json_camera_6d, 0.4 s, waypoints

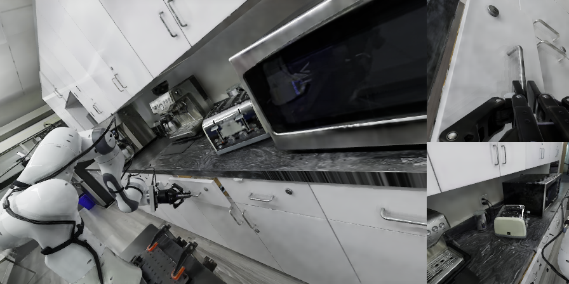R -130 276 1093, 96 -12 -25, 10 99 -8, 9. Camera 371, -53 -79 -32
{"arm": {"position": [-0.130, 0.276, 1.093], "rotation": [-0.253, -0.051, -0.966, 0.103, 0.991, -0.080], "gripper": 0.009}}

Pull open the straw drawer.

{"arm": {"position": [-0.190, 0.338, 1.037], "rotation": [-0.253, -0.040, -0.967, 0.083, 0.995, -0.063], "gripper": 0.000}}
